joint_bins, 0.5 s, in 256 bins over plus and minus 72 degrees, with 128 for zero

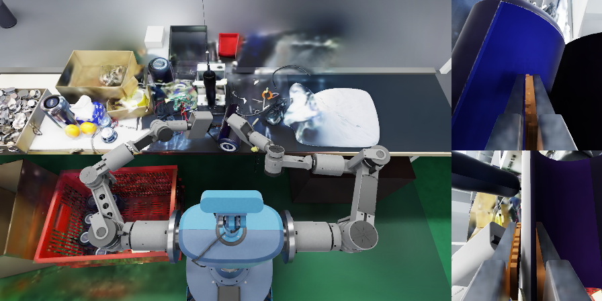R joints 6 73 -102 -143 -51 -39, 483 9 200, 71 58 -40, -10 -47 -88, 6. L joints -4 60 -82 -121 33 -64, 520 51 112, 33 -83 -45, 25 -38 89, 0. Camera -165 10 1145, 47 1 -88, 1 -100 -1

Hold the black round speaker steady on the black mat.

128 133 133 129 127 128 0 130 128 128 129 127 129 0
